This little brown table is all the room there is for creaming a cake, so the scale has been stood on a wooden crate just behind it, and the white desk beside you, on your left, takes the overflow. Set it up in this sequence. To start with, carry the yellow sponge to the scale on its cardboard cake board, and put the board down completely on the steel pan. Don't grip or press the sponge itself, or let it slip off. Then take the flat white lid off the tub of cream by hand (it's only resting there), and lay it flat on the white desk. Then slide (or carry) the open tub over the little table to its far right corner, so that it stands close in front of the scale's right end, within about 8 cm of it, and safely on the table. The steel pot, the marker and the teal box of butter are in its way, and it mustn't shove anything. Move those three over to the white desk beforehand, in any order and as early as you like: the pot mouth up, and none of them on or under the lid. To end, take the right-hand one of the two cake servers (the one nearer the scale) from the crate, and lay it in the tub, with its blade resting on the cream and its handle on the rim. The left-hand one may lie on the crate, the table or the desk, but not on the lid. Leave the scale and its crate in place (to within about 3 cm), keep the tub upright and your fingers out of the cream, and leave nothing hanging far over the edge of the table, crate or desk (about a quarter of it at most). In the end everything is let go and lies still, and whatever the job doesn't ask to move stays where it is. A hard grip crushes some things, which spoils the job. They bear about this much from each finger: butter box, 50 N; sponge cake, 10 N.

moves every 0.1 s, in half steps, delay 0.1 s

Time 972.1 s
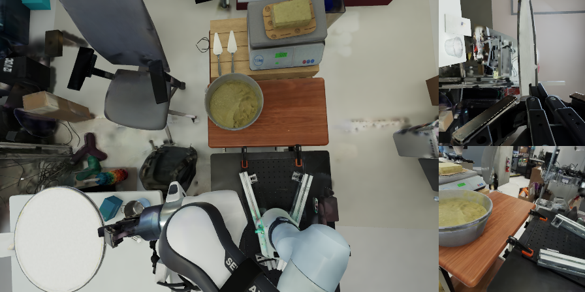C583 R415599201403505477496400498004e567540164

R418502437497498497496
R416502436497498497496
R416502436497498497496
R415502434496498498496
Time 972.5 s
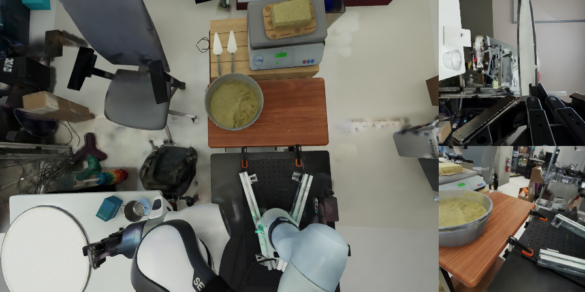C583 R407598190404505473496400497004e562539165

R414504433496498498496
R416506433496496498496
R415510431496496496496
R414512430496496496496
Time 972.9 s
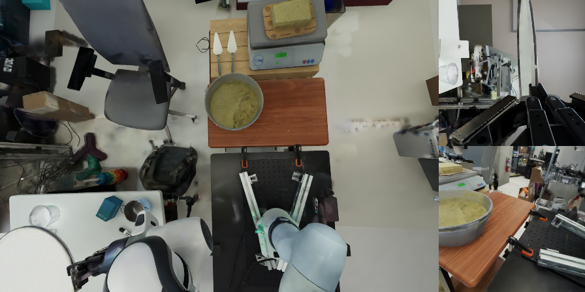C583 R398598179405505468496400497004e555538167

R415512431
R417518427496498496496
R418526426496498496496
R419530427496498496496
